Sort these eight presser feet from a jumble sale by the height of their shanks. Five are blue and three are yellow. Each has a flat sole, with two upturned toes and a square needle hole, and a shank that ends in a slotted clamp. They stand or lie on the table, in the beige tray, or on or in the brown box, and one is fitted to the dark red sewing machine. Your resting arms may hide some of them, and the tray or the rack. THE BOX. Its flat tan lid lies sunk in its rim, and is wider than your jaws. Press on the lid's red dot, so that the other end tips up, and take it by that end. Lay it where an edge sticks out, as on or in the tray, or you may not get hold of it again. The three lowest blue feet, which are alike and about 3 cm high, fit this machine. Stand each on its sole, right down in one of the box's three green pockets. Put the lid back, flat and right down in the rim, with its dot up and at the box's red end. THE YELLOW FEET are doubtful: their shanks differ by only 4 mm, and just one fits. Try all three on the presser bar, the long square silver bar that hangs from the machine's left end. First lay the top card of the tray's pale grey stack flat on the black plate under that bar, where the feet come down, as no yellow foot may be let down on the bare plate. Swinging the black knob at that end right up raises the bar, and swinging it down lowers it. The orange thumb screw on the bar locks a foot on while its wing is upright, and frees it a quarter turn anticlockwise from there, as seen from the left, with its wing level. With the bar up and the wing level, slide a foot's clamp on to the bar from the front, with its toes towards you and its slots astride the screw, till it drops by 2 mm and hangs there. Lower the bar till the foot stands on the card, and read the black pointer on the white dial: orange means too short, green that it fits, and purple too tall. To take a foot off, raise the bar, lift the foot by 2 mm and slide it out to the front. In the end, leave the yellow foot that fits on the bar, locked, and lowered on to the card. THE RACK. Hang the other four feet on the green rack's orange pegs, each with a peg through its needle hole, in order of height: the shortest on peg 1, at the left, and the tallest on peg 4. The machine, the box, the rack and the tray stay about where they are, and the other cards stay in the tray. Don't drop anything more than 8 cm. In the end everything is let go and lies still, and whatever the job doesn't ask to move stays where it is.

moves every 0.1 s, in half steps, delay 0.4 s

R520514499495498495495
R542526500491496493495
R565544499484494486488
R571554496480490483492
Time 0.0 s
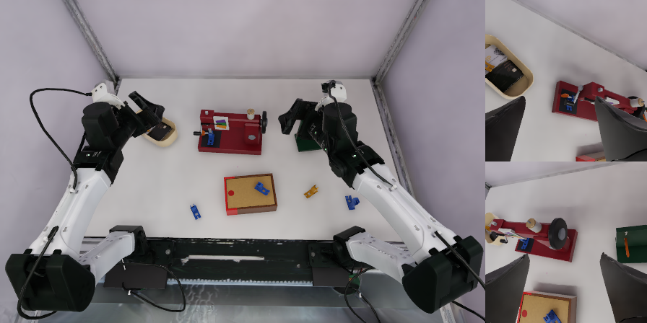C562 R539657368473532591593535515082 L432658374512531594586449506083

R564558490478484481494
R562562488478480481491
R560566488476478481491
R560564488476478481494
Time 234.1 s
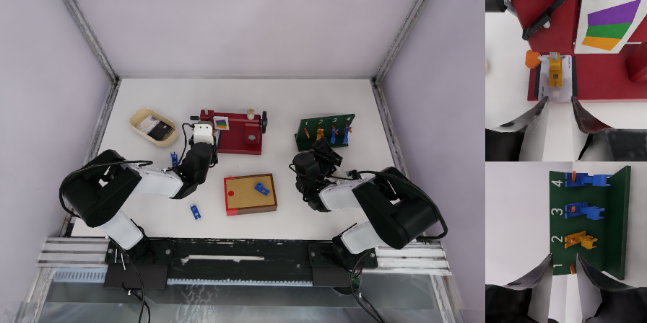C562 R568693367562518576504597474024 L471702374510533594600498490023

L495506495
L496504497
hold
hold
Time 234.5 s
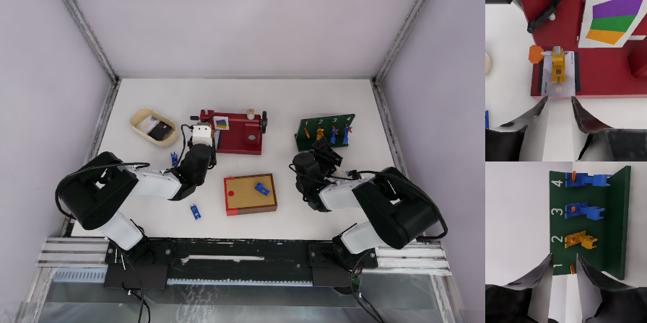C562 R568693367562518576504597474024 L470702373509534594600499491023

hold
L495492495503502510500
L487486488503506521500
L478480481507510535500
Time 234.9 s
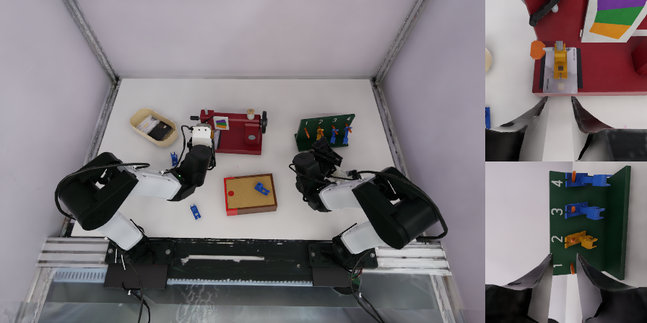C562 R568693367562518576504597474024 L469703372508534594600500491023

L472476480508512547500
L468478482509514556500
L468480486508514562500
L469482488508514564500
L471482490508514564500
L473480494508514564500
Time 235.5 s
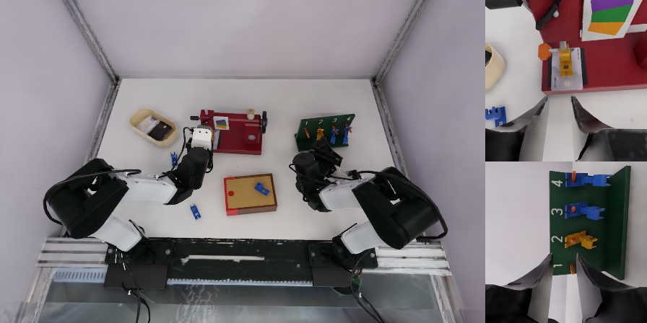C562 R568693367562518576504597474024 L467698369508532595598514487023

L474480498508514564500
L473478502508514564500
L475478507508514564500
L479478509508514564500
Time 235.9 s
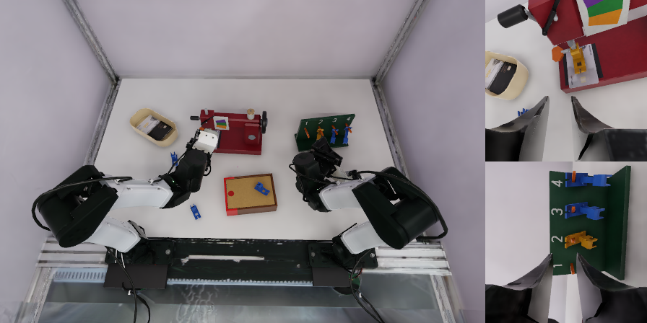C562 R568693367562518576504597474024 L463695367506529595590540482023

L482474514510514564500
L487472518510516562504
L491468523512516560500
L492466529512516558500
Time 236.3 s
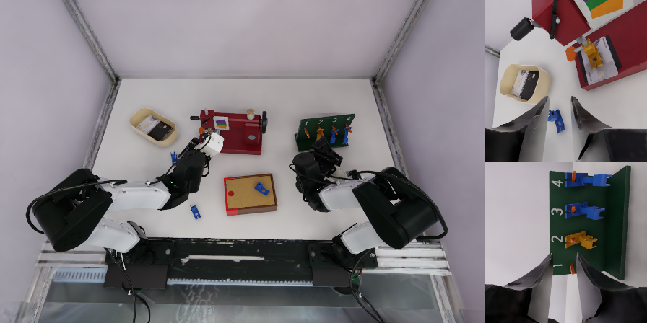C562 R568693367562518576504597474024 L460692367505527596574563478023

L493466535512516558500
L496468542512516558500
L504468547512518558500
L511464552513518556500
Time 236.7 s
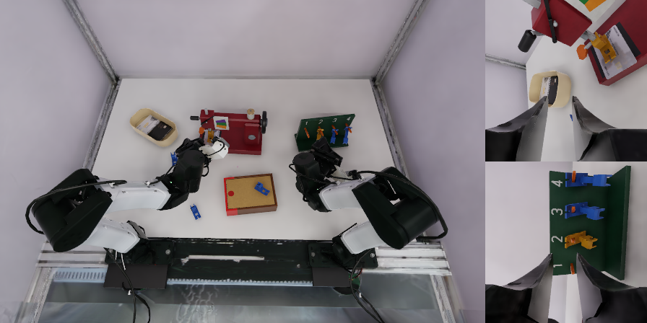C562 R568693367562518576504597474024 L458688369504525597552582476026

L516456559513520554500
L519452555514518542500
L520456549514516532500
L519466541511514526500
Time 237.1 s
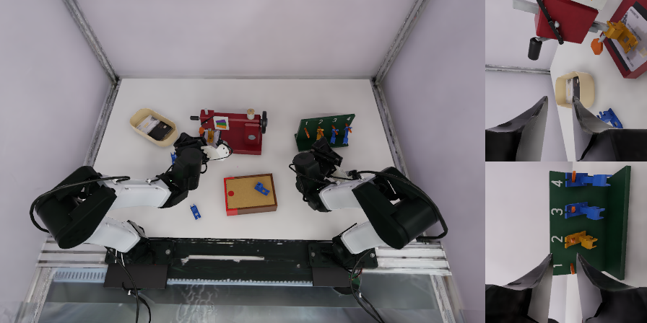C562 R568693367562518576504597474024 L455687372503524597526594476026

L519470539509512521500
L516474532508510515500
L514476528509508507500
L513480524508506503500
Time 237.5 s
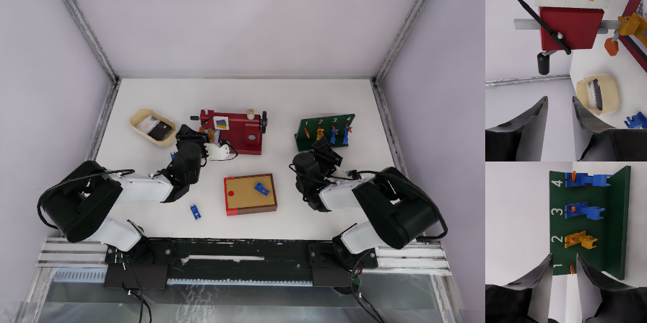C562 R568693367562518576504597474024 L456683377504522598506597478026

L513482522508504501500
L511484522506504499500
L511482522506504499500
L510484517506504497500
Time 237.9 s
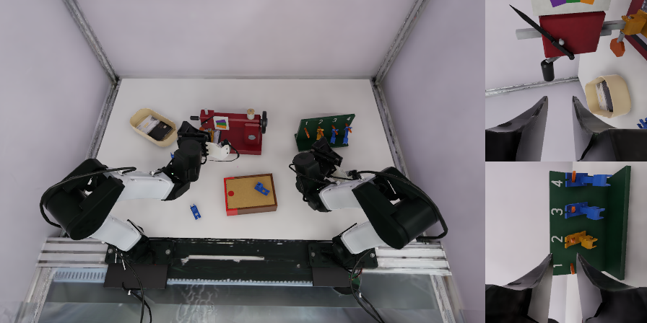C562 R568693367562518576504597474024 L456682379505521598499598479026

L507486511
L505494505
hold
hold
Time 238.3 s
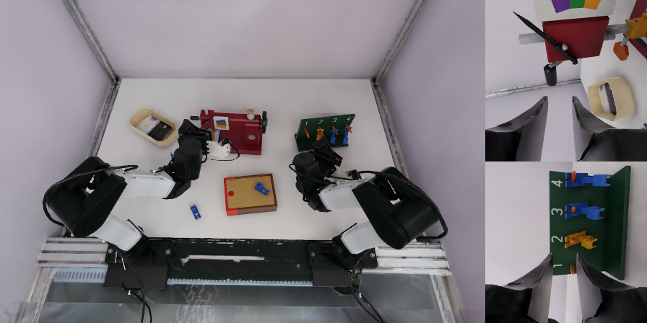C562 R568693367562518576504597474024 L457681381506519598499598481026

hold
hold
hold
L499504510
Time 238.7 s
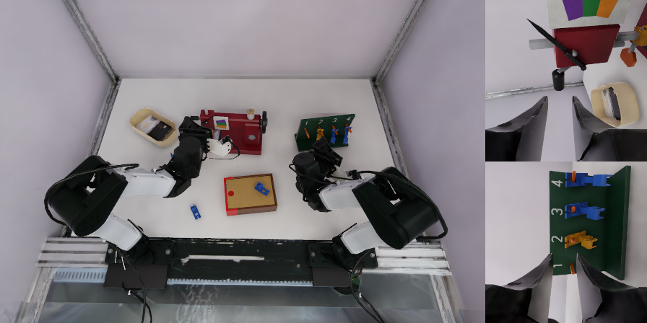C562 R568693367562518576504597474024 L458680381508518598499598482026

L499506522
L500508528
L502506527
L505502521
L506498515
L504498515
L504498515
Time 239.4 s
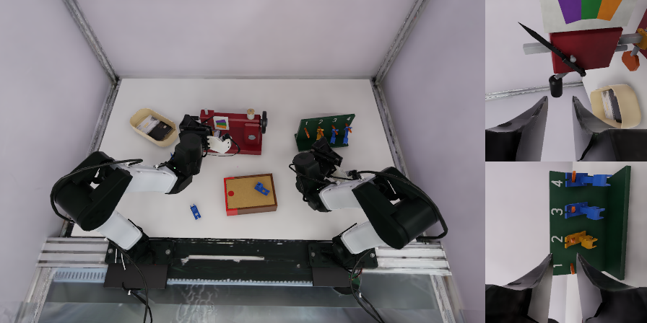C562 R568693367562518576504597474024 L457681385506519598499598481026

L504502517
L504502515
L503500508
L501498504
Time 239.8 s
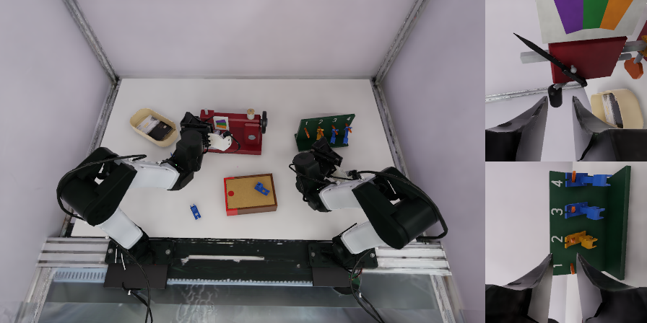C562 R568693367562518576504597474024 L458681388507518598499598482026

L502496502
L502496500
hold
hold
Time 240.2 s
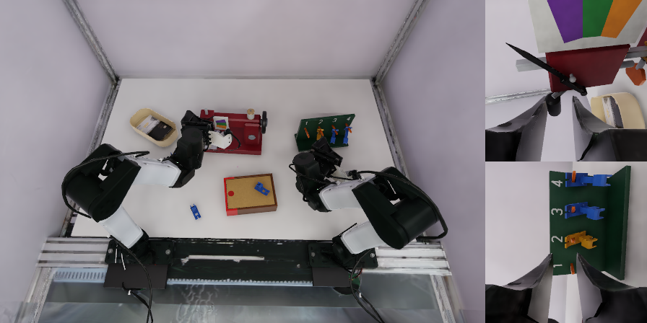C562 R568693367562518576504597474024 L458682389507518598499598482026

hold
L500498500500500500494
L500498500500500500494
L500498500500500500488
L500500500500500500492
L500498500500500500494
hold
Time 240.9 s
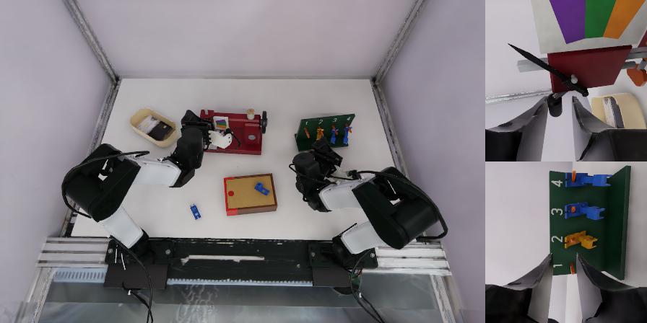C562 R568693367562518576504597474024 L458682389507518598499598482021

hold
hold
L503506496
L505510493
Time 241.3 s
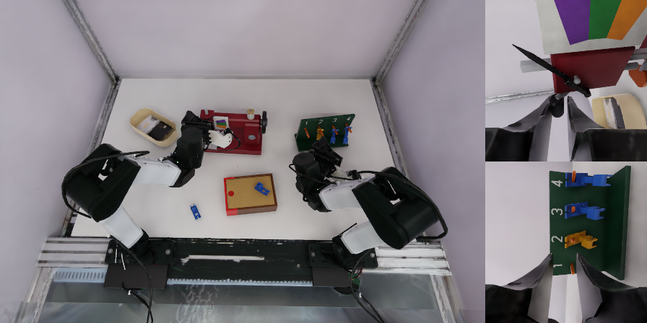C562 R568693367562518576504597474024 L458681390507518598500598482014

L505514493
L505518491
L504522488
L502526488
L500528486
L498532482
L499536480
L497538475494500503500
L497542475493500505500
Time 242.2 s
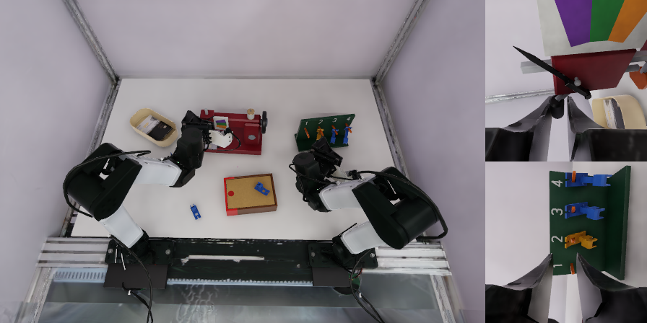C562 R568693367562518576504597474024 L459681390507516598501599484014

L498546473491500505500
L498548473491500505500
L498550473491500507500
L498554473489500507500
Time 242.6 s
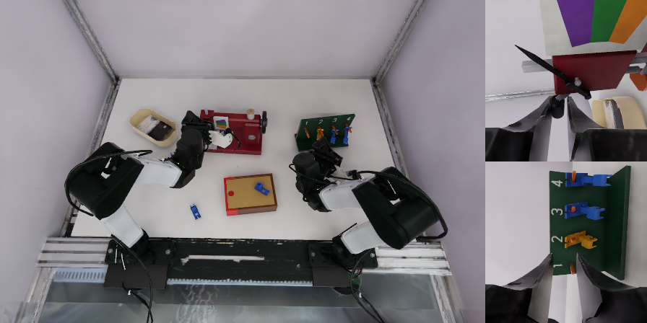C562 R568693367562518576504597474024 L459681390508514599502599485014

L498558473489500507500
L498564471487500508500
L498568471487500508500
L496572471485500510500
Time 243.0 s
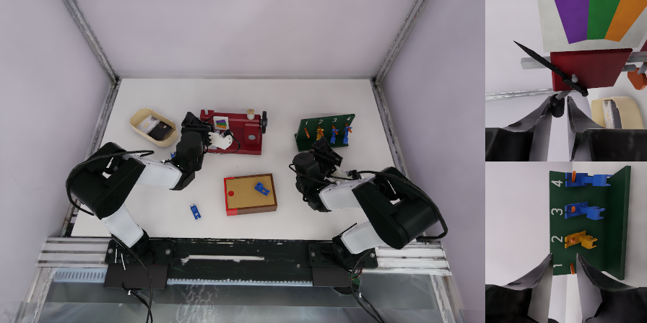C562 R568693367562518576504597474024 L459682389508513599503599487014

L496576473485500510500
L496582473483502510500
L496586473480502511500
L495592475478502513500
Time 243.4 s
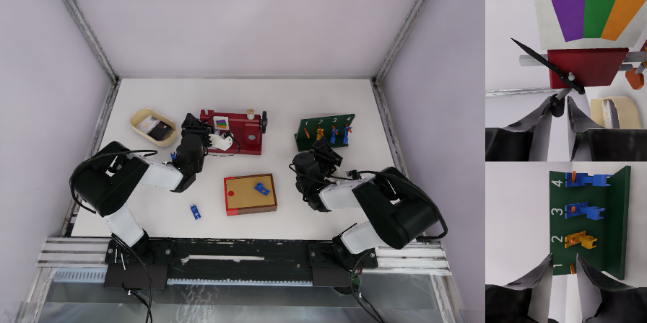C562 R568693367562518576504597474024 L459682388507510599504599490014

L495596475476502515500
L495602475474502515500
L497608477472504516500
L497608477469504518500
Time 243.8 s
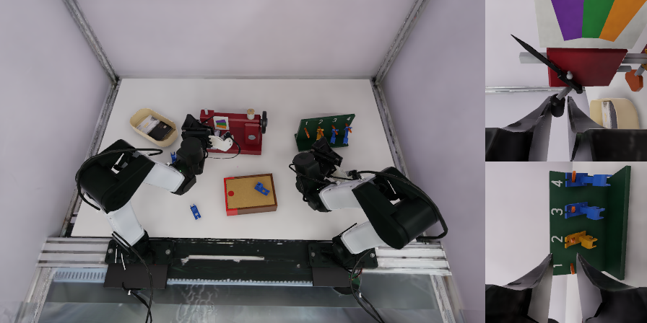C562 R568693367562518576504597474024 L459683387507506600506600493015

L497614477467504520500
L497616475465504519500
L497618475463506519500
L497614475463506521500
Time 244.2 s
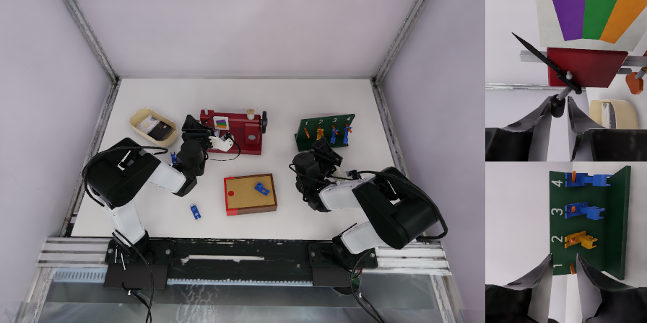C562 R568693367562518576504597474024 L459683387506502600508600498015

L499612476463506521500
L501604476465506519500
L499582478472506514500
L497564479479504509500
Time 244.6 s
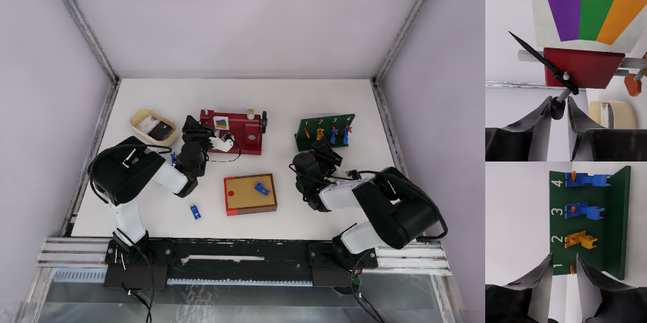C562 R568693367562518576504597474024 L459685387506502600508600497015

L496546483485502506500
L497528490492500503500
L497514494
L499506496
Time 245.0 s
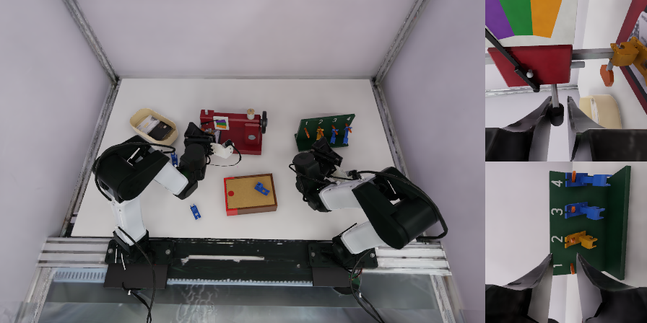C562 R568693367562518576504597474024 L458694386507514599501599486014

L499506496
L499504496
hold
hold
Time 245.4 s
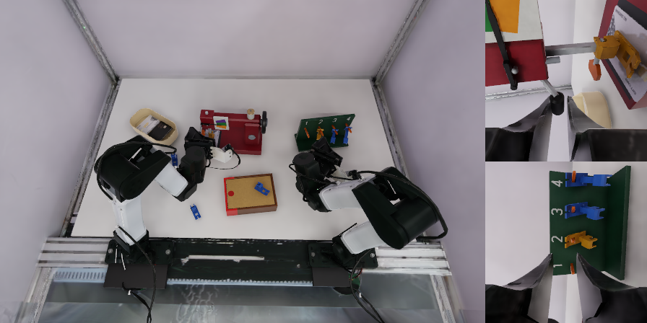C562 R568693367562518576504597474024 L458697385507517598500598483014

hold
hold
L497502506
L494506511
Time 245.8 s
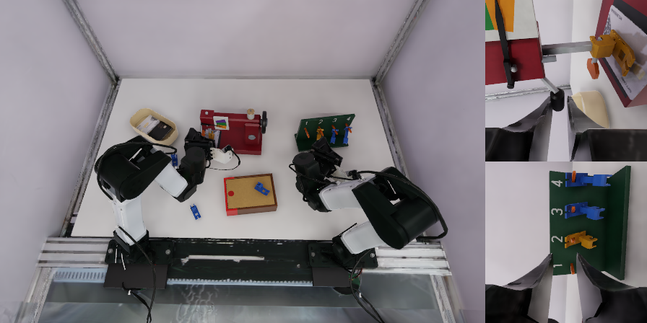C562 R568693367562518576504597474024 L458698384508518598500598482014

L496506512500498502500
L496508516
L500508518
L500508518
L500506516
L502502514498500502505
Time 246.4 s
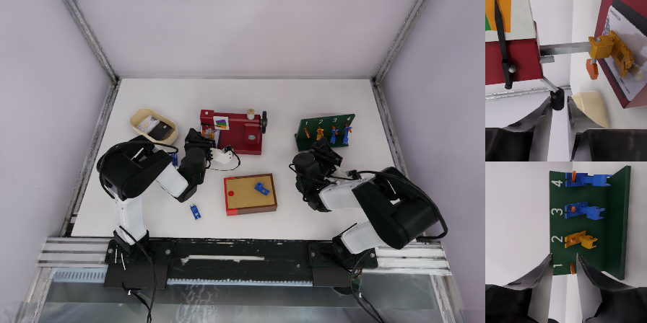C562 R568693367562518576504597474024 L458699385508517598500598483014

L505500511498502502505
L505498511498502502509
L505492511498500500505
L505490511
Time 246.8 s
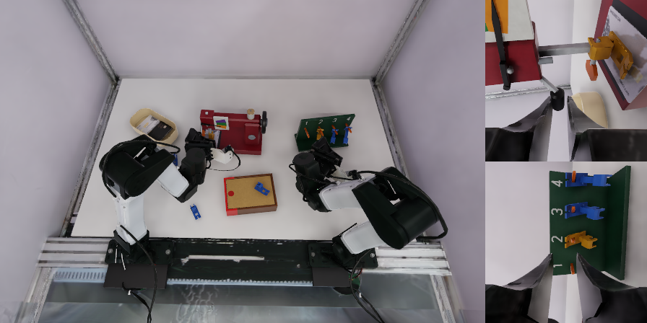C562 R568693367562518576504597474024 L458699385507517598500599483015

L505486511
L502486512
L502486512
L500486512
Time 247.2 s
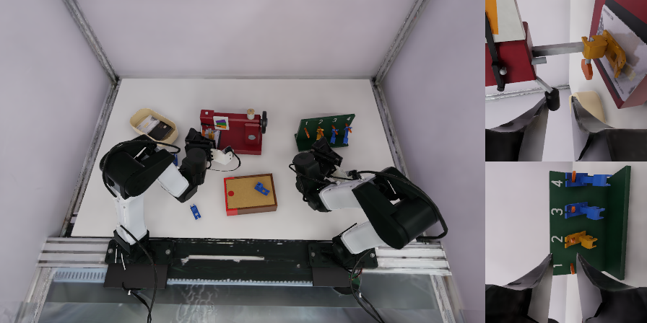C562 R568693367562518576504597474024 L458700385507518598499598482024

L502486512
L502486512
L505488511
L503486508
L503486506504502497500
L501486504504502497500
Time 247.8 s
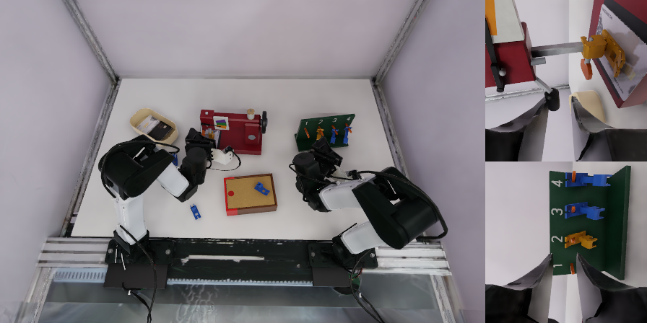C562 R568693367562518576504597474024 L458700385506520598498598480024

L503486504506502497500
L501486504506502497500
L501486504506502497500
L501486504506500497500
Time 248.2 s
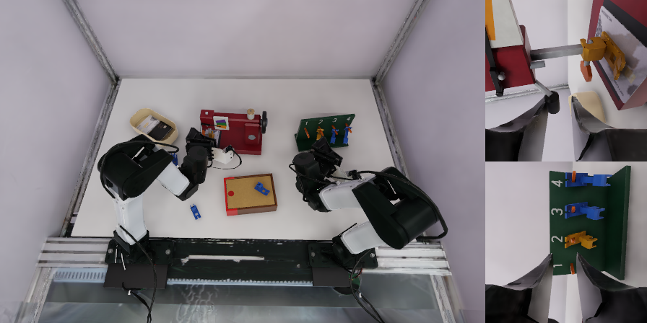C562 R568693367562518576504597474024 L458700385506521598498598479024

L500488502506500497500
L498486502506498497500
L498488502
L496492501
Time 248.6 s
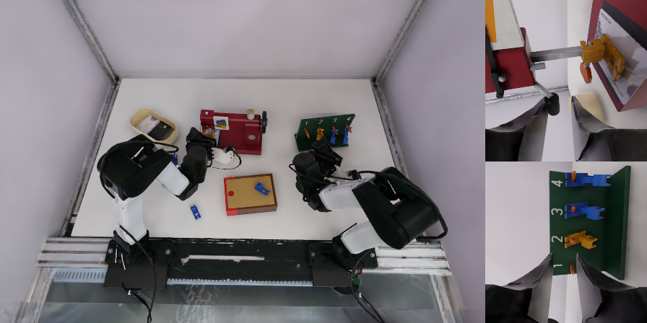C562 R568693367562518576504597474024 L459700386508521597498598479024

L496496499
L496498499
L496502499
L498504500
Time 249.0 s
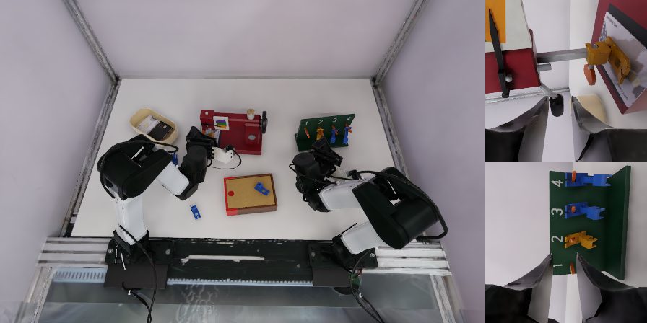C562 R568693367562518576504597474024 L459699386509519598500598481024

L496504499
L498504500
L498504500
L498504500
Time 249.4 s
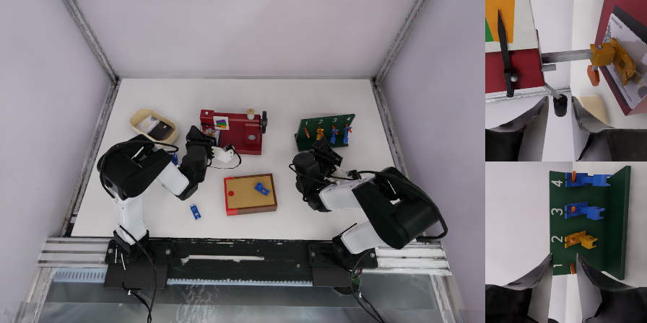C562 R568693367562518576504597474024 L459698386508518598500598482024

L498504500
hold
hold
L500504500498500502494
L500504500498500502494
L500504500498500502488
L500502500498500502491
L500500500500500500493
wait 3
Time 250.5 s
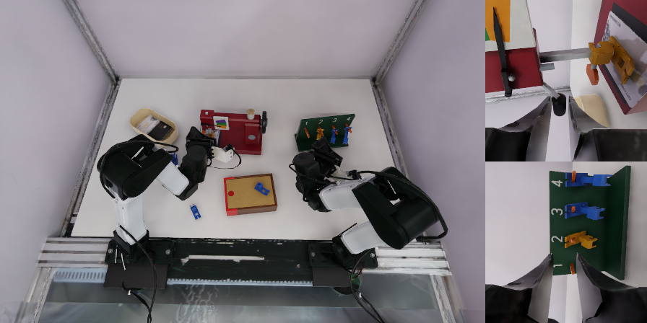C562 R568693367562518576504597474024 L459699386508519598499598481014

L500490498502500500506
L499482496
L499476494
L499470492
L497464490
L498458488
L498452488
L498446488506498497500
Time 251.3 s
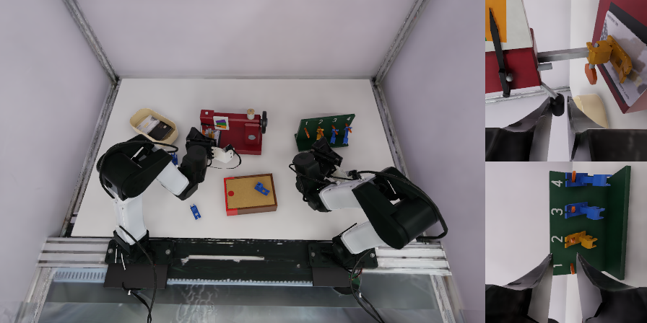C562 R568693367562518576504597474024 L459699386508520598498598480014

L497440490509498495500
L497436492511498493500
L497432496513498494509
L496428497515496492500
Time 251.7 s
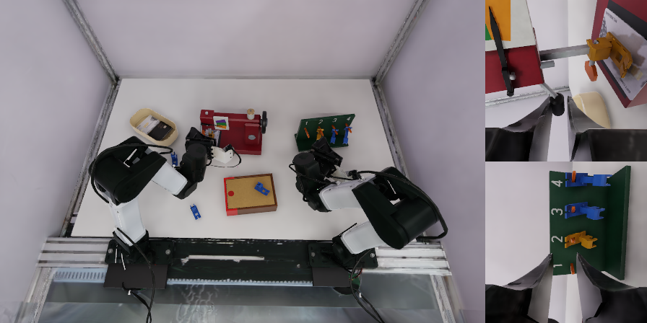C562 R568693367562518576504597474024 L459698385509524597497597477014

L496422501515496492514
L496420503517496492500
L495428505517496492496
L497444506513496494488
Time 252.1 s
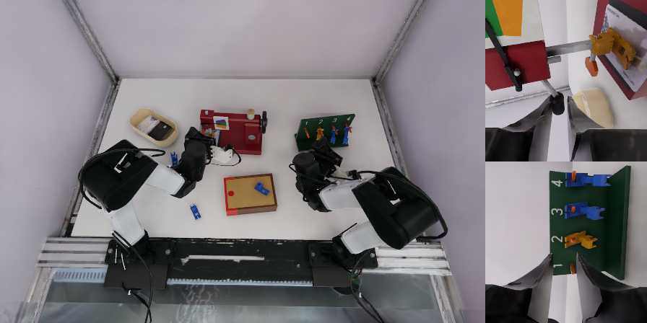C562 R568693367562518576504597474024 L459696384509526596495596474014

L499448508515496492490
L499444508517496490500
L499444508517496490500
L499444508517496490500
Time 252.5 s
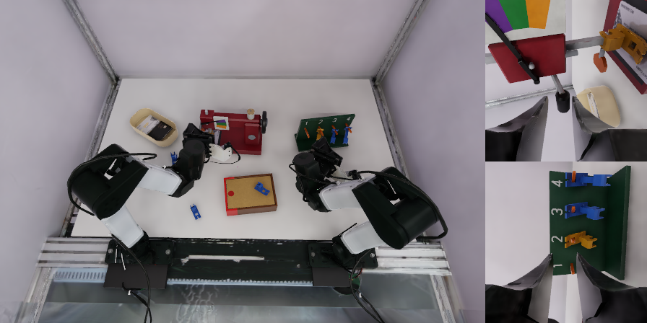C562 R568693367562518576504597474024 L458692383509526596495596474017

L501446508515496490500
L501456508513496492500
L503470508511498493500
L503490504
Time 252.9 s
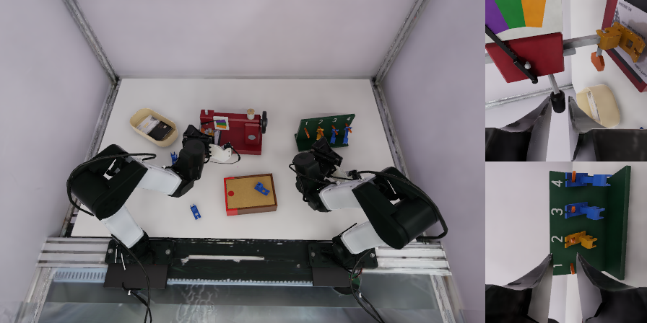C562 R568693367562518576504597474024 L458691383508525596495597475016

L504506501
L504514499
L504516499496504501500
L504516499496504501500
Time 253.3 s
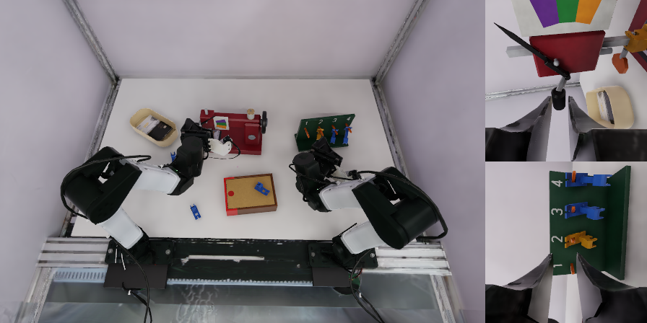C562 R568693367562518576504597474024 L458684384506517598500599483016

L504516499496504501500
L504514499
L502514498
L503514496
L503514496496502503500
L502510502496502503500
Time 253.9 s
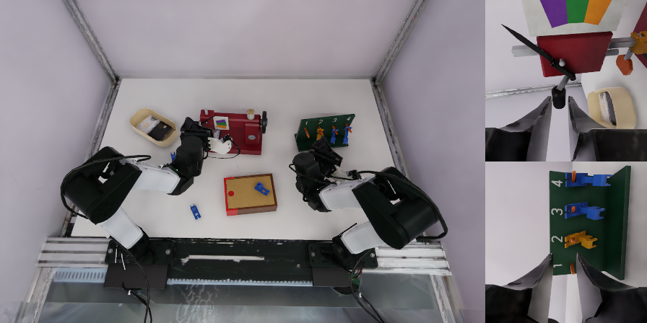C562 R568693367562518576504597474024 L458683385506516598501599484016

L501502508496502503500
L502496512496502503500
L502492516496500503500
L501486520496498503495
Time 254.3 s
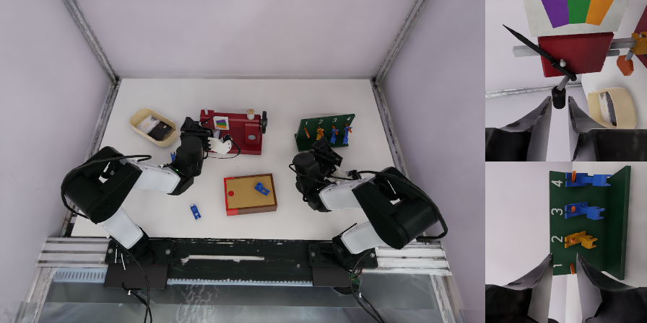C562 R568693367562518576504597474024 L458683385507516598501599484016

L501482522496498503495
L501482524
L501482522
L501484520
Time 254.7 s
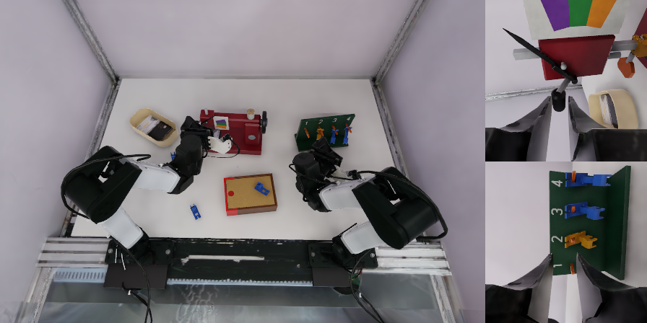C562 R568693367562518576504597474024 L458683386508517598500599483016

L500488514
L501492510
L501492508
L499492508
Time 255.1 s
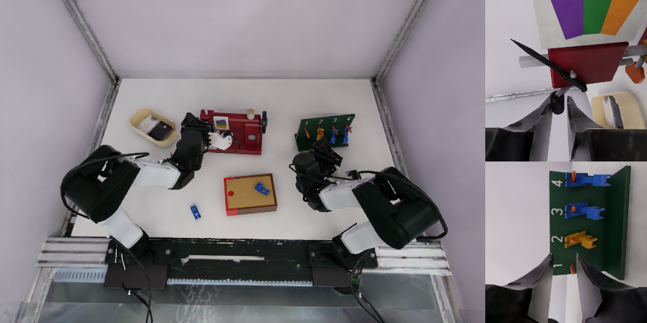C562 R568693367562518576504597474024 L458681389507517598499598483014

L499492508
L499494506
L499494506
L499494504
